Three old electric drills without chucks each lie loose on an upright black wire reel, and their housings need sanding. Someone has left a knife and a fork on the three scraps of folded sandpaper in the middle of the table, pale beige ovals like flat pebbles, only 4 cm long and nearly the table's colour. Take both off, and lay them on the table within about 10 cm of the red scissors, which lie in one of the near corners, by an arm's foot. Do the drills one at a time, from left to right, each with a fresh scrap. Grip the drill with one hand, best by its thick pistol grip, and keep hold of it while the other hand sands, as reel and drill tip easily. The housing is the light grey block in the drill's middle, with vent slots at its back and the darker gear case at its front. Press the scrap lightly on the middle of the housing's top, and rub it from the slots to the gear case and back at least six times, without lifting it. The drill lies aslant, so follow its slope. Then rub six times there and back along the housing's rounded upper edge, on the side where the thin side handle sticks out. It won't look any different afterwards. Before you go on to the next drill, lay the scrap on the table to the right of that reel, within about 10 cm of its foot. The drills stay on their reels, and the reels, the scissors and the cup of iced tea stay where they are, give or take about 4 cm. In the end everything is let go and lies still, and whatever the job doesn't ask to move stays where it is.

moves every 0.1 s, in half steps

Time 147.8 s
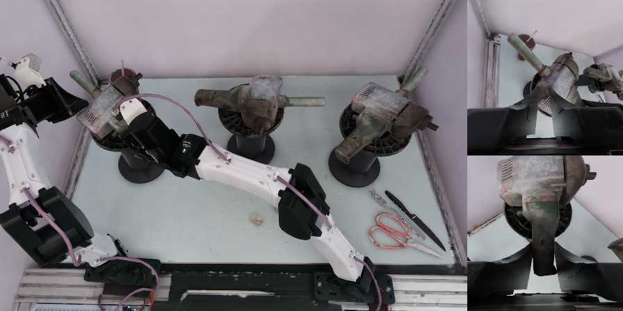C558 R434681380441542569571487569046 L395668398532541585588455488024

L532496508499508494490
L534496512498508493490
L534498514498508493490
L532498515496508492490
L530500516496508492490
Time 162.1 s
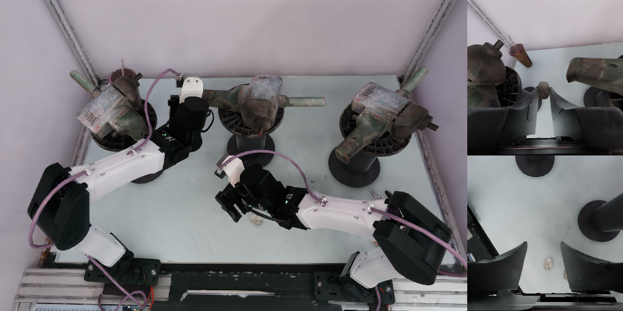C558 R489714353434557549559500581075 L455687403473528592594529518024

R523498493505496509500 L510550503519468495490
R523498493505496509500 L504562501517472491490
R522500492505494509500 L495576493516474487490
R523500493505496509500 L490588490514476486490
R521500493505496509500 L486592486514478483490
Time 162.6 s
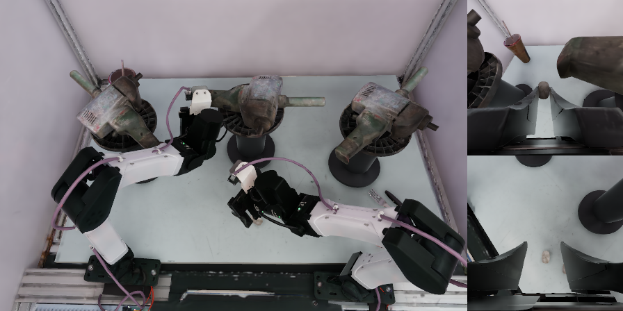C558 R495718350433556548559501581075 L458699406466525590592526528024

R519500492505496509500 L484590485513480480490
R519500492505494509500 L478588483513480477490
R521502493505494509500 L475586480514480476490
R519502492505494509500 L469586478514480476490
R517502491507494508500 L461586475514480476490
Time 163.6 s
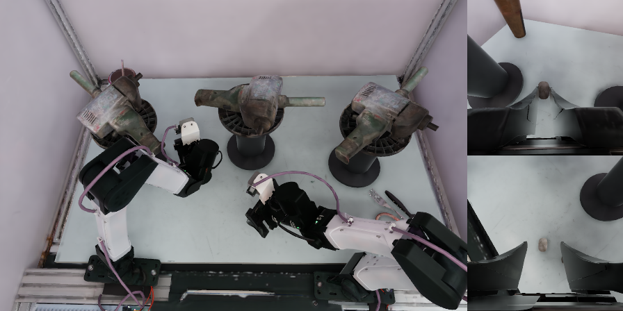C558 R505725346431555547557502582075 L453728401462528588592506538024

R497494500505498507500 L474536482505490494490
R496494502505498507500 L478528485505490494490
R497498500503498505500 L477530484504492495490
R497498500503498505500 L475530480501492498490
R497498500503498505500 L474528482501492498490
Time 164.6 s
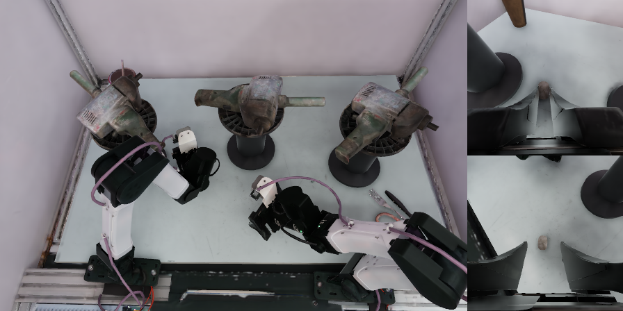C558 R506727345430553548557502582075 L450736400461529588592502540024

R495496503 L478510485502492501490
R495496503 L478508485502492501490
R496498502 L480508484502492501490
L478510483500492503490
L480508484500492503490
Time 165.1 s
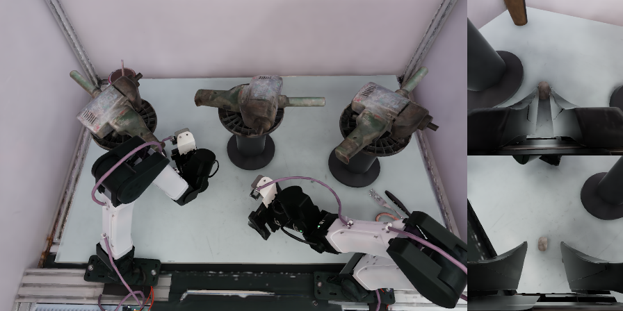C558 R506727345429552548557502582075 L449738399461529587591502540024

L485502490502492501490
L489498494502494501490
L492498497
L494498498
hold
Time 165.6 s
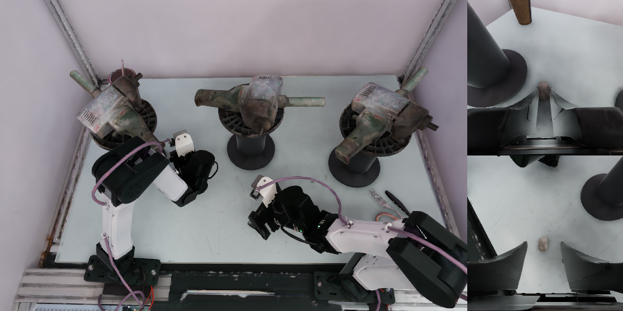C558 R506727345429551548556502583075 L448738398458528586590502543024

hold
hold
hold
R502500501498500499465 L502500501500500500517
R502500501498500499465 L500500500500500500517
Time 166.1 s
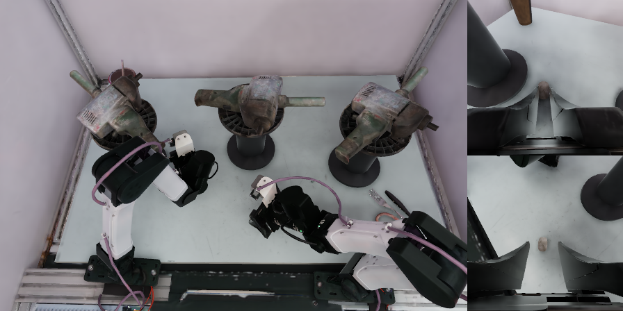C558 R506727346429551548556502583053 L448738398458528586590502543031

R500500500498500499476 L500500500500500500516
hold
hold
hold
hold
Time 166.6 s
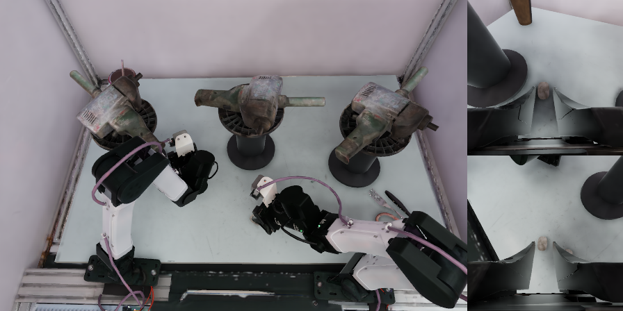C558 R506727345429552547557502582041 L448738398458528586590502543039

R496500502502502501500 L508474503495508506500
R493502505505504504500 L513450506490514513500
R493504505503504505500 L527428514486526517500
R493504505505506507500 L544414525486536517500
R496502502505506507500 L558414530487544520500
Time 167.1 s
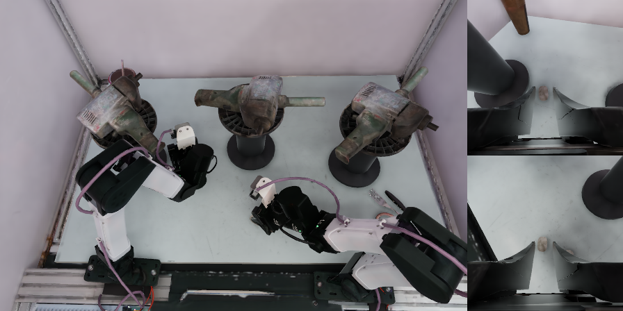C558 R506729346429553547557502582041 L449728399463529588593509536039

R497502500505506507500 L560422530486548524500
R497502500503506505500 L558424523489548527500
R499502502503506505500 L558418520493548525500
R499502502502506507500 L557408515500546523500
R499502502502508507500 L560402511504546518500
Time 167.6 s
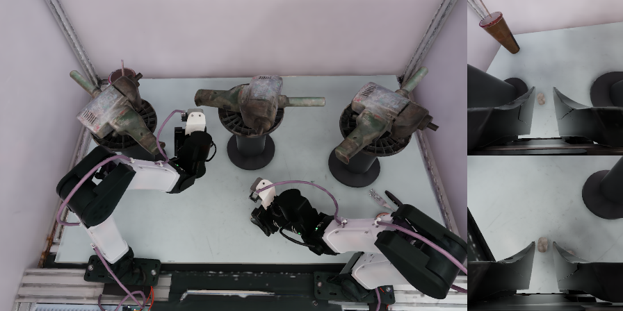C558 R506730346429551549557501582041 L455717402477530593596523517039

R499504502502508507500 L559398506508544516500
R499502502502508507500 L561396500508544516500
R499504502502508507500 L562394493508544516500
R499502502502508507500 L564394487508546516500
R499502502502506507500 L561392484506548518500
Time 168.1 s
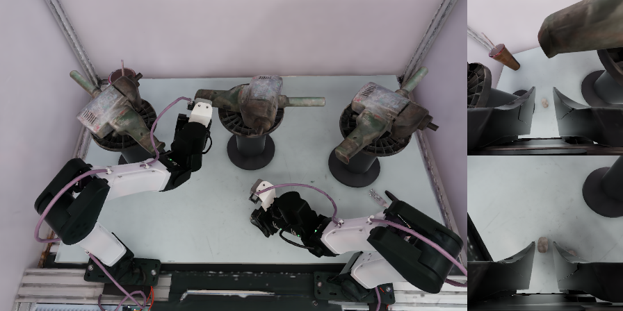C558 R505732345430551550558501581041 L460700402494525597594533498039

R500500500502506507500 L558394482505550519500
R500498500502508507500 L555396482505552522500
R500498500502508507500 L555396479507552523500
R497500500502508507500 L555398479510554523500
R499500502503508505500 L555396482511554521500
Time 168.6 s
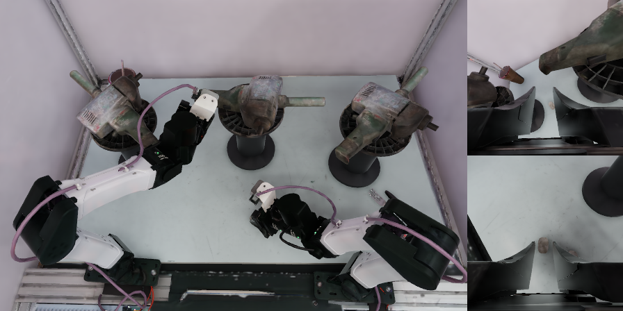C558 R505732345430550551559501580041 L465684399512523597587544479039

R500502500503506505500 L558394487518554519500
R499500502504506508500 L559390493522554517500
R499500502502506507500 L551416494520544510500
R499502502502506507500 L547418499521542509500
R499500502502506507500 L540420501522538507500
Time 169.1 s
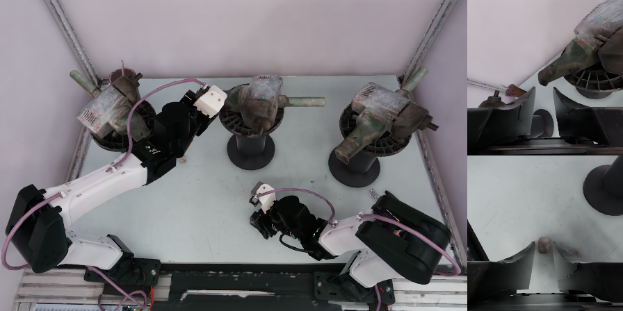C558 R505734345430549552560501580041 L471673399531519593576554463039

R499500502502506507500 L540412504523536506500
R500500500502506507500 L536420500522530502500
R500500500502504507500 L532424498519528502500
R500502500501504506500 L528430497517524501500
R501504498502504504500 L525428497517524501500
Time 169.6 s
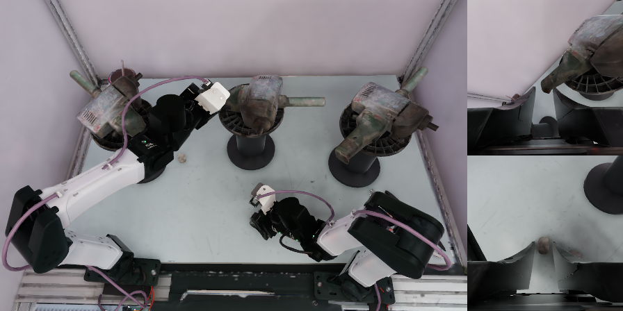C558 R505735345430549552560501580041 L473666400541515590569559459039

R501504498502504504500 L525428497517522498500
R503502500502504504500 L524434496516520500500
R503502500502504504500 L522438495516520500500
R502500501501504506500 L521438496516520500500
R503502500501504506500 L521440496514518498500
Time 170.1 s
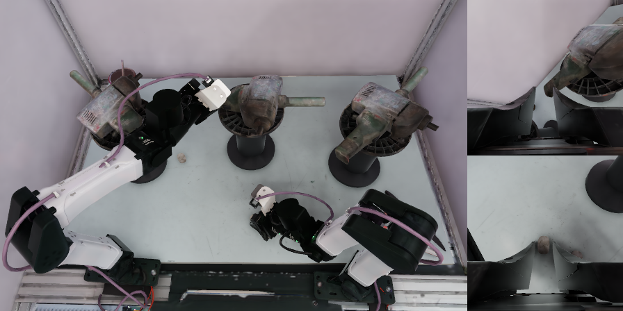C558 R505737345430549552560501580041 L475662401545513588565562457039

R503500500502504504500 L519444495514516496500
R503496500502504504500 L518448494512514494500
R503496500500504503500 L518454494511514496500
R503496500500504503500 L515454494511512496500
L515456494511512496500
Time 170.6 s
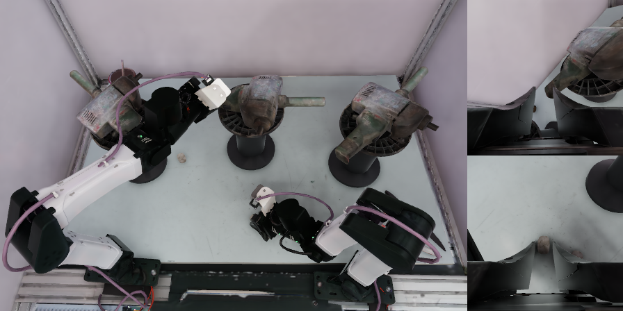C558 R505737345430549552560501580041 L475661401547513587564563456039

L515454494511512493500
L514458496509510495500
L508468496508506496500
L505480497505504497500
L501490498
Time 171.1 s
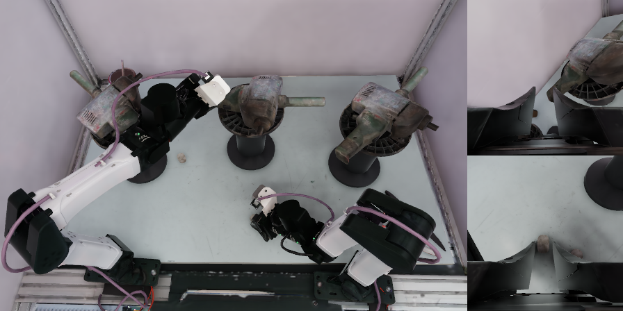C558 R506737345431549554562501579041 L477656401551509585563564455039

L500496500
hold
hold
hold
hold
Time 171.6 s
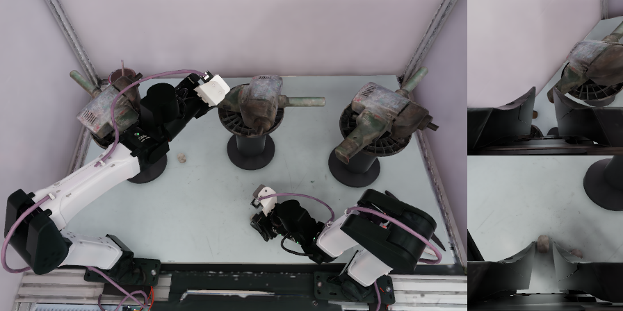C558 R506737345431548554562501579041 L477655401552508585563564456039

hold
L499504502
L500504500
R497500500500500500486 L500504500
R497500500500500500486 L500504500
R499500502500500500490 L500504500
